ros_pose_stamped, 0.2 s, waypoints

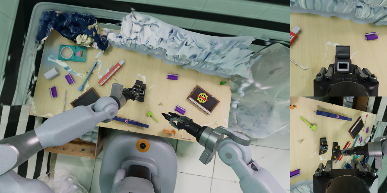R 451 -84 303, 29 69 -66, -14 71 69, 48. L 557 91 113, 40 -31 -86, -20 -95 25, 42. Camera 473 15 987, 6 2 -100, 15 -99 -1
right_pose: {position: {x: 0.4508, y: -0.0844, z: 0.3026}, orientation: {x: -0.008, y: 0.911, z: 0.379, w: 0.161}}
right_gripper: {position: 0.0483}
left_pose: {position: {x: 0.5571, y: 0.0913, z: 0.1129}, orientation: {x: 0.963, y: -0.072, z: 0.219, w: 0.144}}
left_gripper: {position: 0.0420}

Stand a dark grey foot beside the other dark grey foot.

right_pose: {position: {x: 0.4508, y: -0.0844, z: 0.3027}, orientation: {x: -0.008, y: 0.911, z: 0.378, w: 0.162}}
right_gripper: {position: 0.0485}
left_pose: {position: {x: 0.5691, y: 0.1405, z: 0.0698}, orientation: {x: 0.982, y: -0.026, z: 0.173, w: 0.064}}
left_gripper: {position: 0.0000}
